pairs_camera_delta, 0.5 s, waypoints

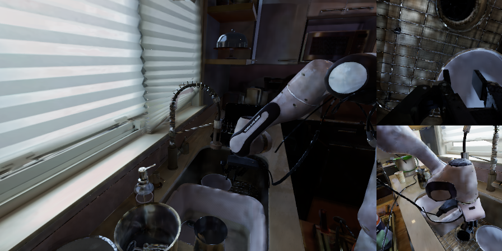R 220 273 948, -13 90 42, -98 -18 7, 35. Camera 529, 1 -94 -34

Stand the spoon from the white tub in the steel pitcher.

position x=-18 y=-5 z=-146 rotation rx=+2.8 ry=-20.3 rz=-20.7 grip=-6
